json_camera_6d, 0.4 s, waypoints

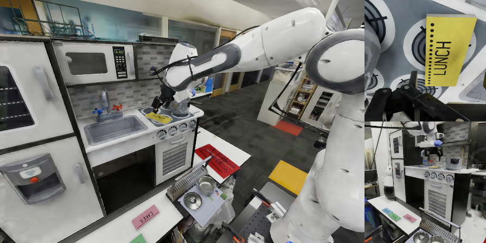R -115 -61 773, -39 68 62, -54 37 -75, 87. Camera 907, 6 -87 -48
{"arm": {"position": [-0.115, -0.061, 0.773], "rotation": [0.741, 0.634, -0.220, -0.543, 0.373, -0.752], "gripper": 0.087}}

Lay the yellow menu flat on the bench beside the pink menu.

{"arm": {"position": [-0.127, -0.022, 0.803], "rotation": [0.737, 0.637, -0.225, -0.551, 0.373, -0.747], "gripper": 0.088}}
